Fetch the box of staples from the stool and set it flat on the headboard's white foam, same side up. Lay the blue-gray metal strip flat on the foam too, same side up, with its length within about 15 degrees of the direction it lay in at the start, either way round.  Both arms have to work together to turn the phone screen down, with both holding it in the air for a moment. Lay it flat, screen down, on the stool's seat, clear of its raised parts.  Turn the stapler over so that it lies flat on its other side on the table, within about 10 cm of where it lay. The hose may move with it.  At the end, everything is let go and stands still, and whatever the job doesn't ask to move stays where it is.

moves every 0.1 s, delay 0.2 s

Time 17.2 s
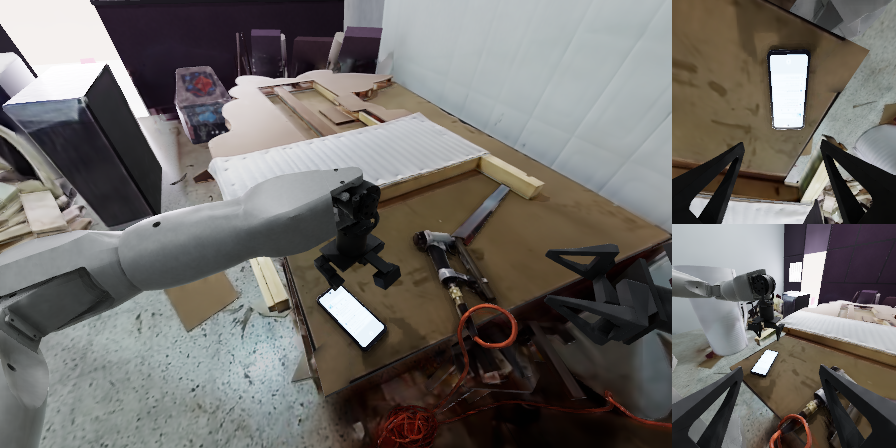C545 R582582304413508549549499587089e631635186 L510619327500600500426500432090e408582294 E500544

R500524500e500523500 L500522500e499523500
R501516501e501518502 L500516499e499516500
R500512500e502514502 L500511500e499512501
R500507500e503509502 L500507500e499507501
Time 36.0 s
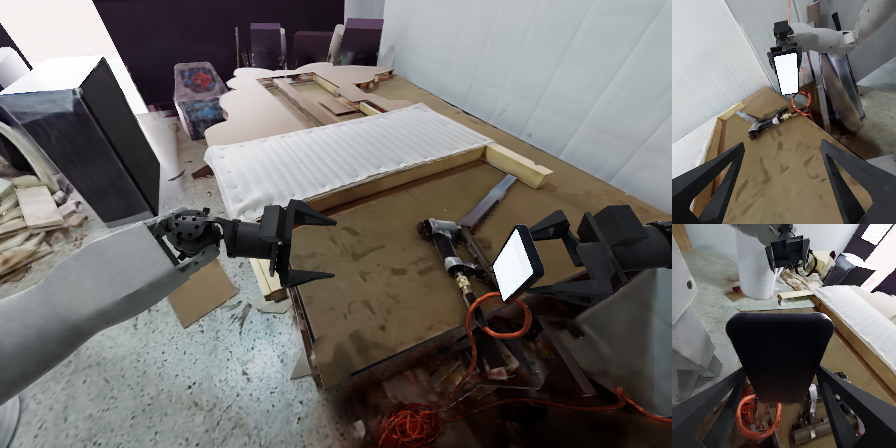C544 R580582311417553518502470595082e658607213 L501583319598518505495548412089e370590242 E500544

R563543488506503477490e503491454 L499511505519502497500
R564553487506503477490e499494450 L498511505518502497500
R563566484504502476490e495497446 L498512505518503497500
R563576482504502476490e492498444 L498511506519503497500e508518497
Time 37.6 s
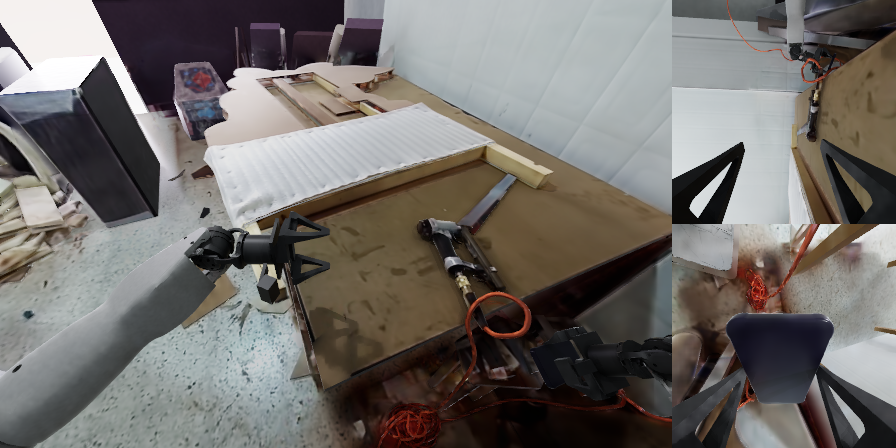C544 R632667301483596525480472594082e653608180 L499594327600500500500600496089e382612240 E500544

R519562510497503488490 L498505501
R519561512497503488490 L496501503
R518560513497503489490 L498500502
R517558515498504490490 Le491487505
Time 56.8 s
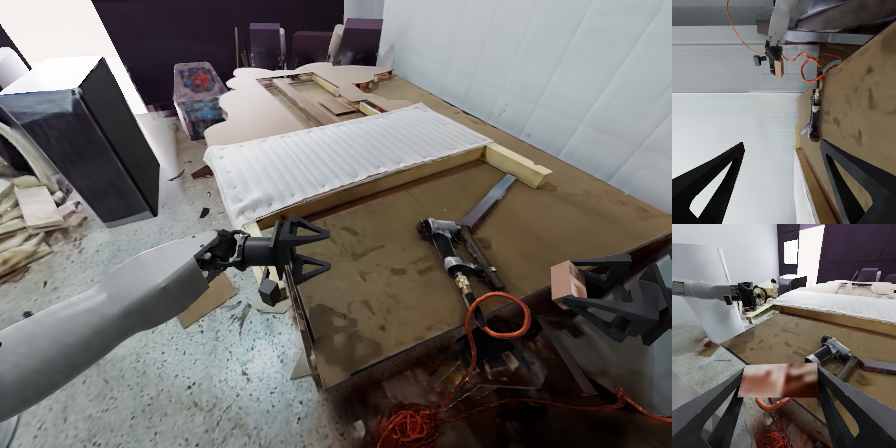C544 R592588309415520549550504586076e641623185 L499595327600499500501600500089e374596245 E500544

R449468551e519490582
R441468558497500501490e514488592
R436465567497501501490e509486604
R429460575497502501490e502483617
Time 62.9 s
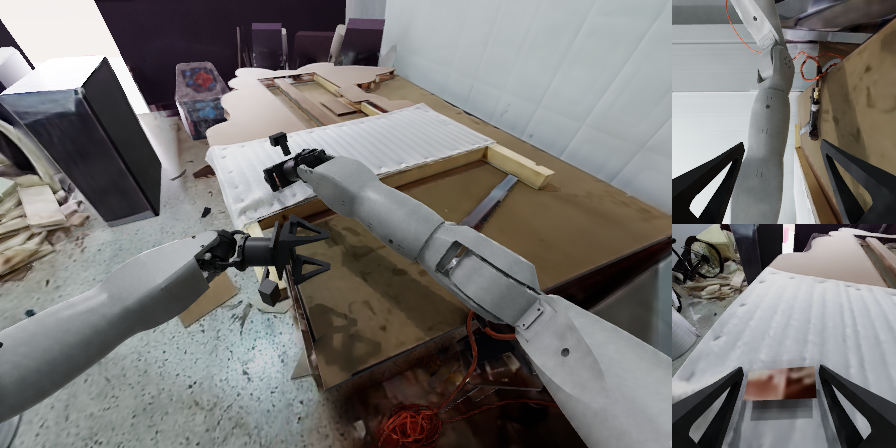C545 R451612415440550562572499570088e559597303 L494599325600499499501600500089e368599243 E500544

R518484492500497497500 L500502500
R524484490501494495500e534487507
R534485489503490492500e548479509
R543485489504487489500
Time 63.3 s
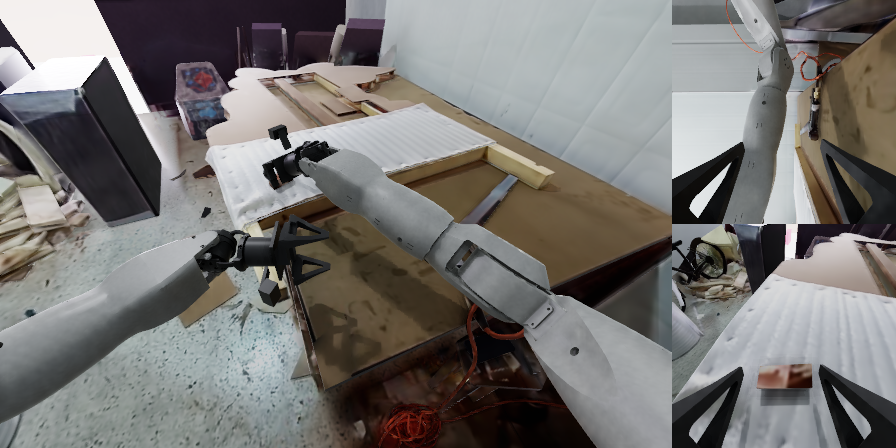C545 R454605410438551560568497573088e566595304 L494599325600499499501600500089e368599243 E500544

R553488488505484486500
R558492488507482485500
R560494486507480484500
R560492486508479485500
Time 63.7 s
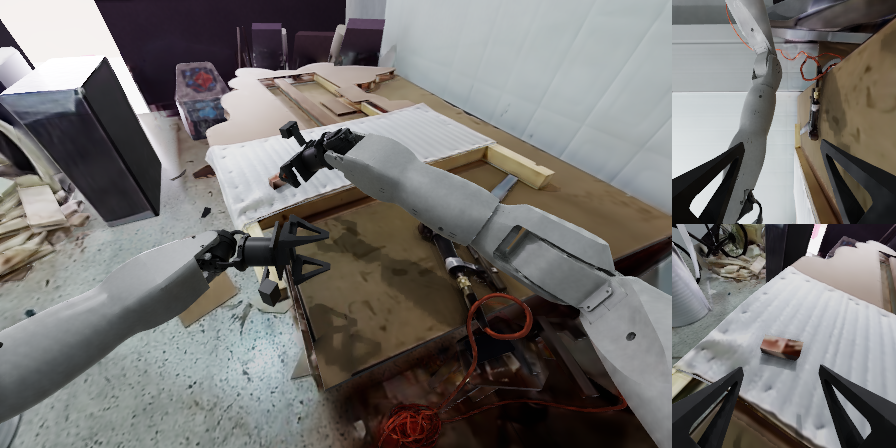C545 R467602403434558548550485585088e583586306 L494599325600499499501600500089e368599243 E500544

R558487487509479486500
R555486486509479486500
R553487485509479486500
R552490483508478486500
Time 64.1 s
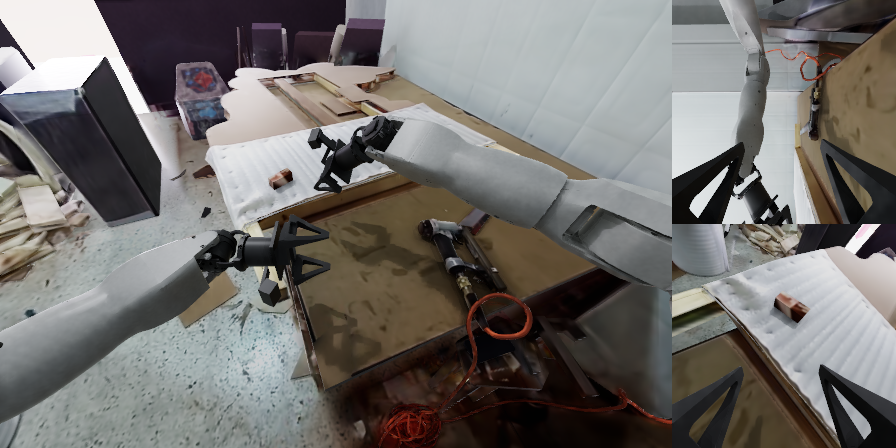C545 R488602395435568533516470594088e603571304 L494599325600499499501600500089e368599243 E500544

R552491482507478486500
R552492483508479485500
R551494484508479486500e527488485
R549496483507479486500e525495485
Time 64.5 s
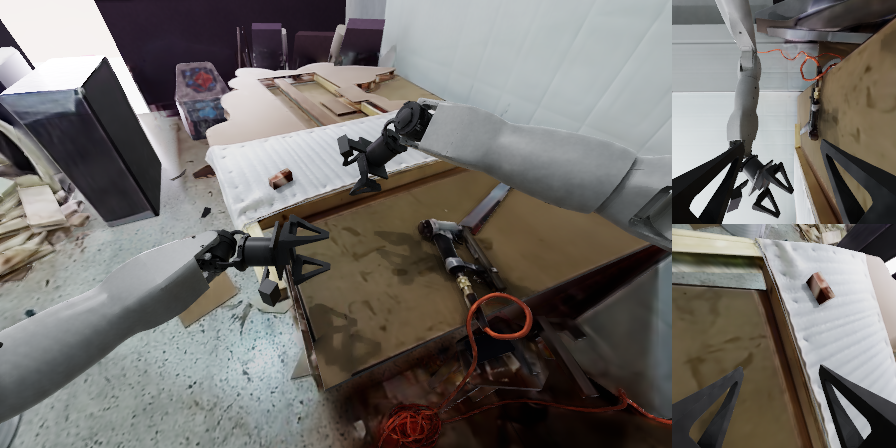C545 R507600387442579520479462590088e616559300 L494599325600499499501600500089e368599243 E500544

R546505483507478486500
R546513481506478485500
R544515482506478486500
R543514484507478486500e519508486
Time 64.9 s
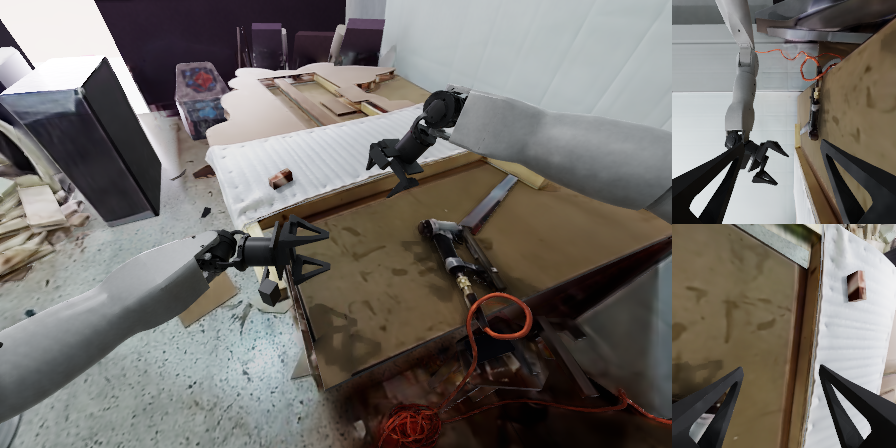C545 R525599380454588512444461573088e625555295 L494599325600499499501600500089e368599243 E500544

R543513485507478486500e518512485
R541518483506478486500
R543524480505478485500
R542522481505478485500
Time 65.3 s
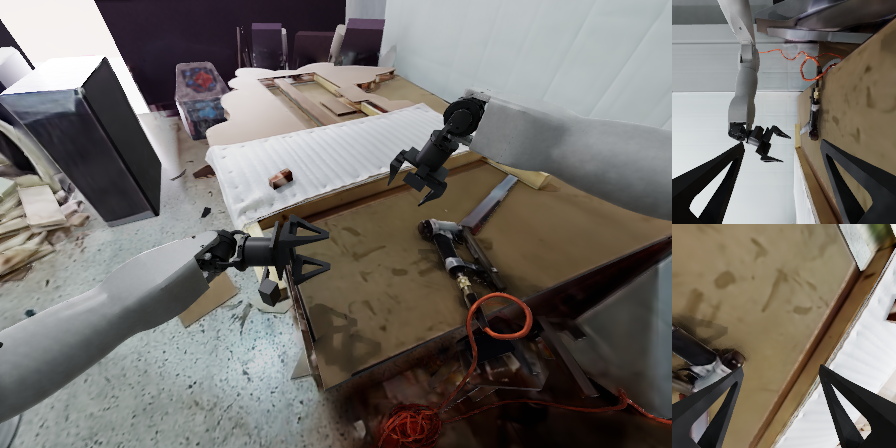C545 R543604373473596509415471544088e633556288 L494599325600499499501600500089e368599243 E500544

R541516484506479486500e519514481
R540514485506480486500e519517480
R533516485504483489500
R530520485502486490500
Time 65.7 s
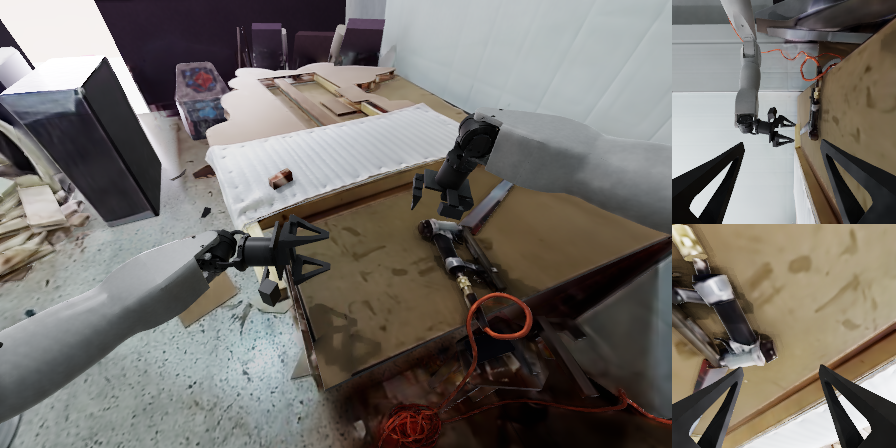C545 R557610367489599511402487517088e639557283 L494599325600499499501600500089e368599243 E500544

R521514490502490493500
R514507494502493496500
R507504497501496498500
R503502498
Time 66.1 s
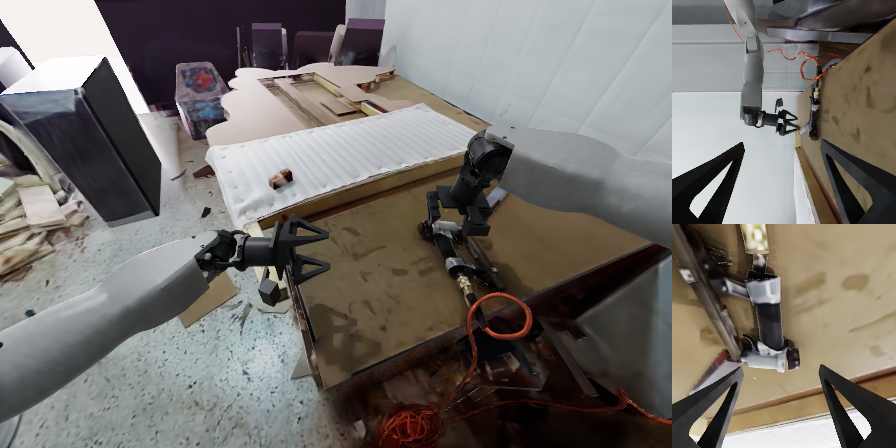C545 R567616362499599514400499500088e644560277 L494599325600499499501600500089e368599243 E500544

hold
hold
R501502500
R501502500
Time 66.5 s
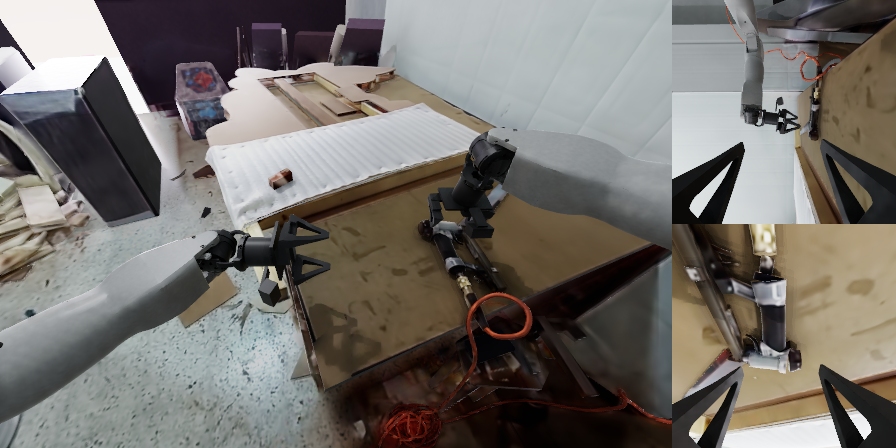C545 R568616362500599515400500497088e644561276 L494599325600499499501600500089e368599243 E500544

R501502500
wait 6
R502507499500500500473
R504513497500500500473
R507524495499500500485
R507532493
R506528494
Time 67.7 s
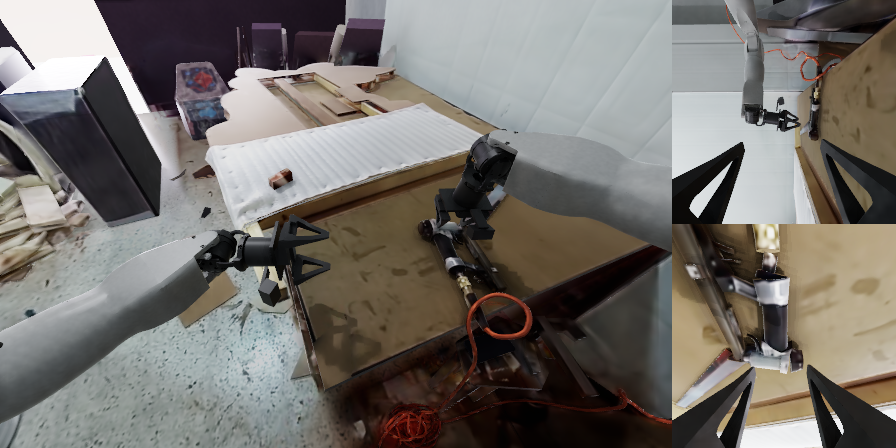C545 R569618362500599516400500497060e645561276 L494599325600499499501600500089e368599243 E500544

R503525496
R501521499
R500519499
R500516500
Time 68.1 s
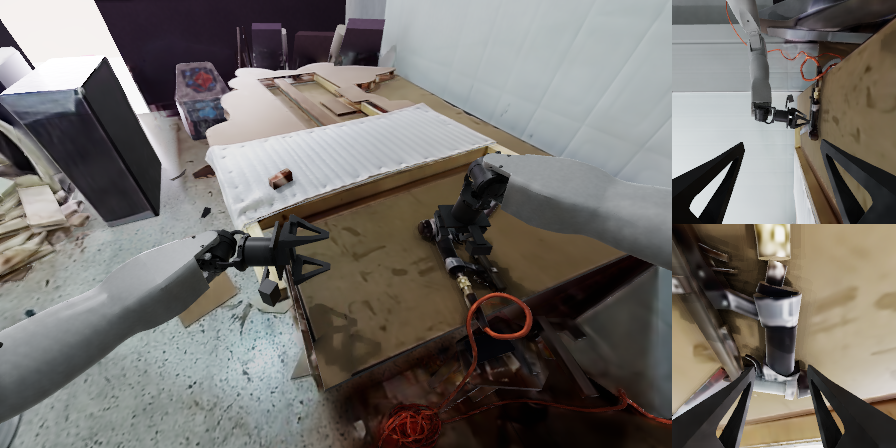C545 R571628360500599514400501496061e646565274 L494599325600499499501600500089e368599243 E500544

R500514500
R500511501
R499510501e499510499
R499510501
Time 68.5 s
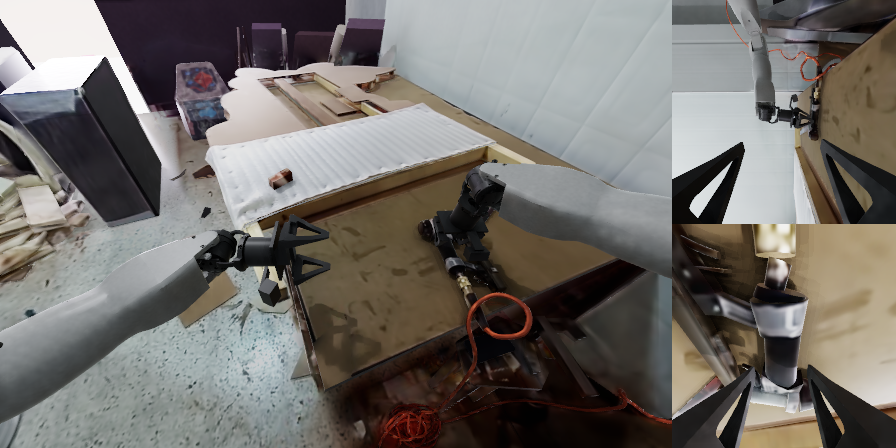C545 R571632360500599514400501495061e646567273 L494599325600499499501600500089e368599243 E500544

R498512500
R499511500
R499508501
R499506500
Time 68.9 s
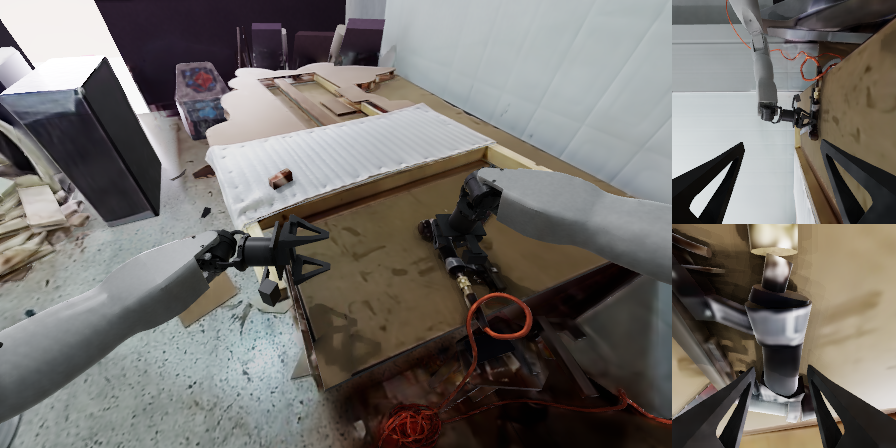C545 R571635360500599514400501496061e646570273 L494599325600499499501600500089e368599243 E500544

R499504501
R498503501
R498503501
R499503501
R499503501
R500502501
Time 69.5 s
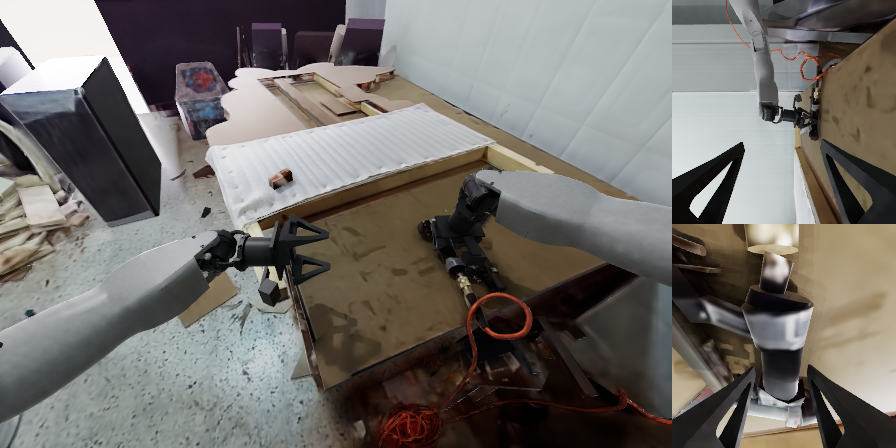C545 R571636360500599514400500495061e645570273 L494599325600499499501600500089e368599243 E500544

R500502500
hold
hold
hold
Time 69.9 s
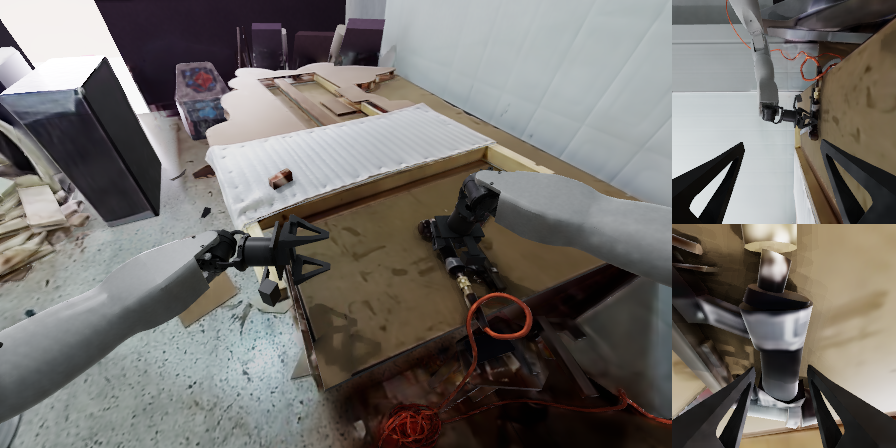C545 R571636360500599514400500496061e645570273 L494599325600499499501600500089e368599243 E500544

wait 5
R500502500500499500460 L500502500500500500471
R500502500500499500460 L500502500500500500471
R500502500500500500460 L500502500500500500483
R499502500500500500460
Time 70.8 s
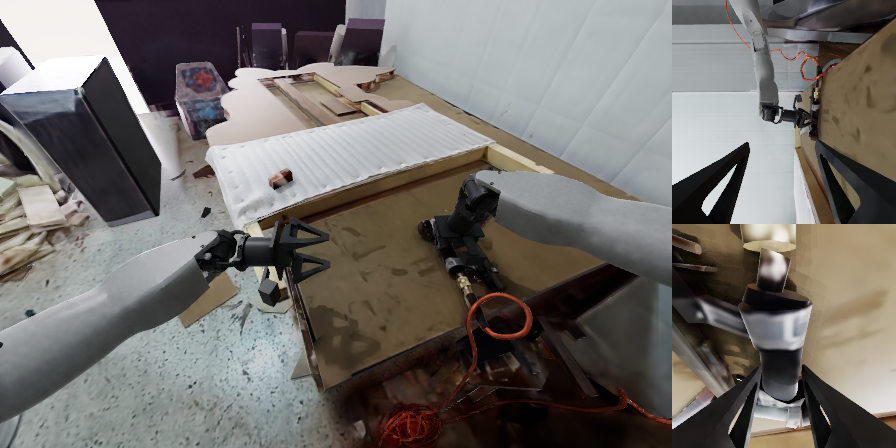C545 R571636360500599514400500496046e645570273 L494599325600499499501600500068e368599243 E500544

R499502500500500500460
R499502500500500501460
hold
hold
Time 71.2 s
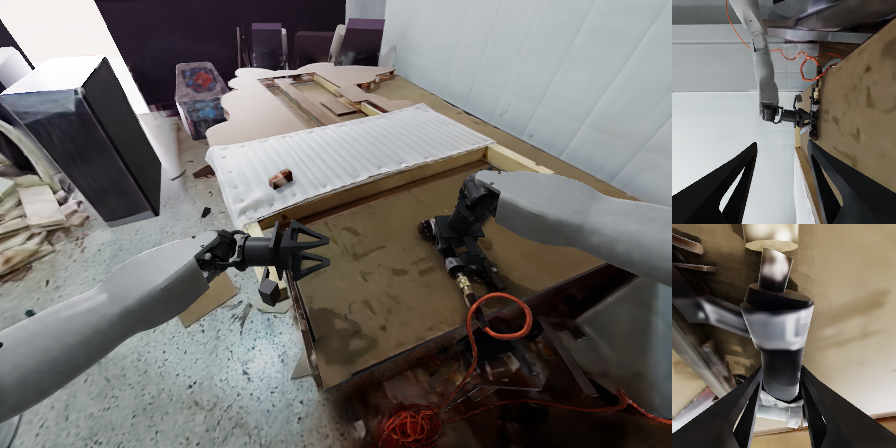C545 R571636360500599515400501496043e645570273 L494599325600499499501600500059e368599243 E500544

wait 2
R500499500
R500496500
R500489500
R500482500
R500475499 Le496492504
R499466502501499501490 Le496490504
R497461506503499505490 L498499502
R496460508504500508490 L498497503
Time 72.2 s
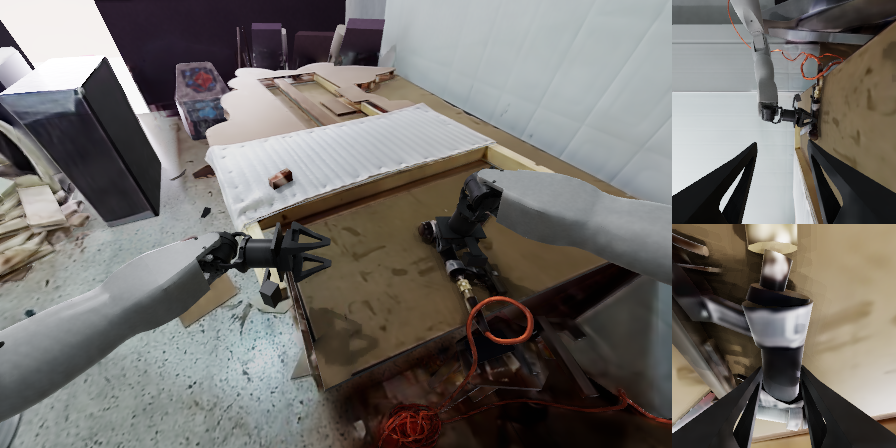C545 R571635357498599510400499497043e646569273 L494600324600499499501600499059e368598244 E500544

R495466506503501513490 L501502500
R493472502502501516490 L501505498
R491477500502500519490 L500503499e497492503
R491479499502500519490 Le496490504
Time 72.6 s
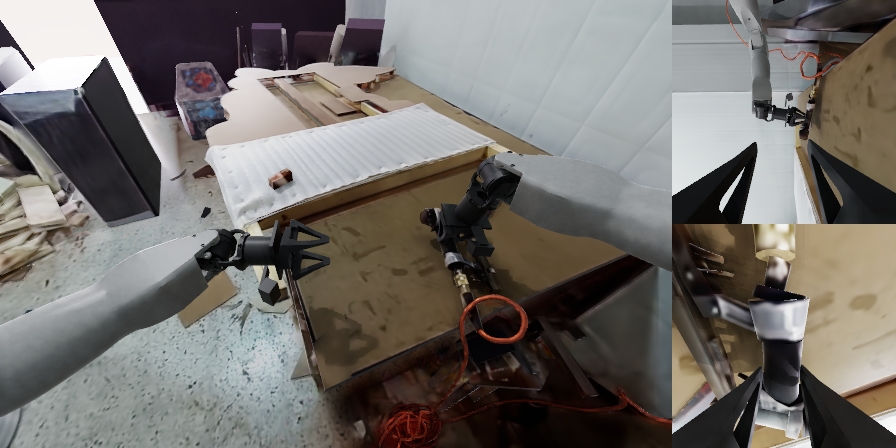C545 R568626358485598512401485498043e649567270 L494598325600499499501600500059e367596244 E500544

R490480499501501520490 L499500502
R488481497501501520490 L500498502
R486480496501500521490 L501502499
R484479496500500521490e508500487 L501504498
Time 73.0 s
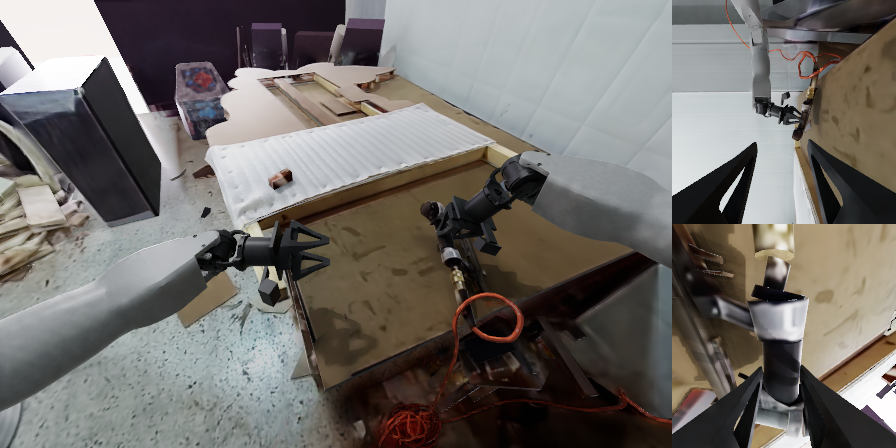C545 R565621357461591514408461500043e653568264 L494598325600500499500600500059e366594245 E500544

R484479496500500521490e507500488 L501504499
R484476497501501522490 L502502501e498493505
R484475498501501523490 L508504504e502497510
R486475498501501523490 L513504507
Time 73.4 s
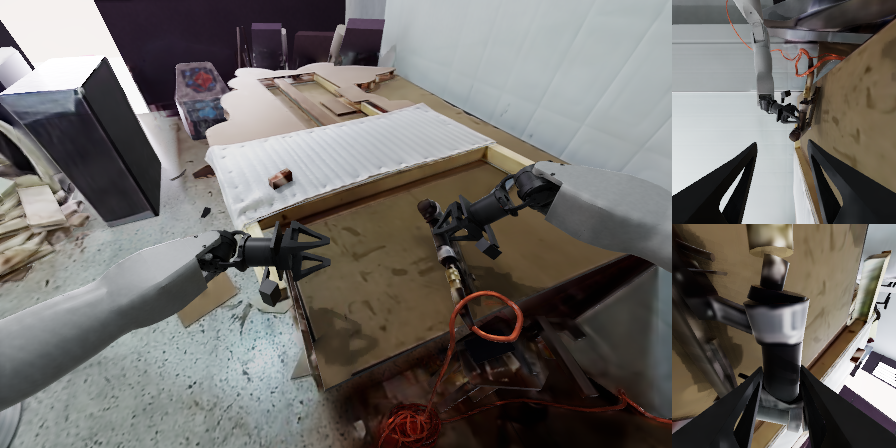C545 R559618354436576514424435502043e656570258 L494599325600499499501600499059e367594246 E500544

R486474498501501523490 L523504512
R485473498501501523490 L532511512
R484473499501501523490 L537513512
R484472500501502523490 L538514511
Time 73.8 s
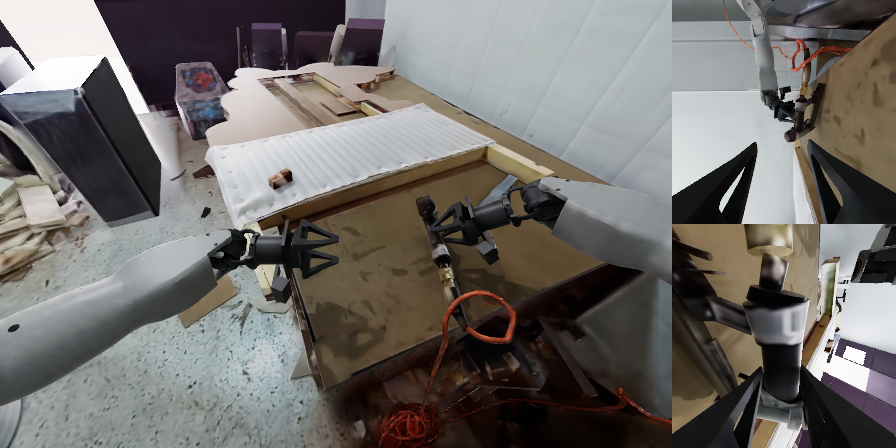C545 R555615352421559514440420503043e657572254 L500600328600500500500600500059e369595250 E500544

R488474502501502518490 L527509508501501500500
R488476502501502518490 L526508509e517508520
R486476502501502521490 L528511512e519508522
R488478503501502519490 L523509511
